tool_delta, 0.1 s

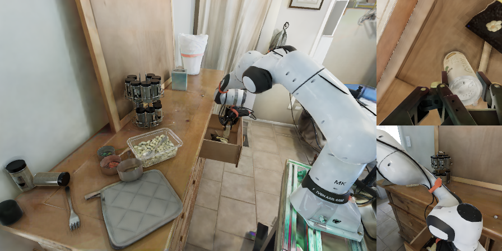R 308 684 1069, 0 100 -2, -96 -1 -26, 41. Camera 505, 3 53 85, 100 -5 0

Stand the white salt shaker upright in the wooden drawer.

R498497504501498500460
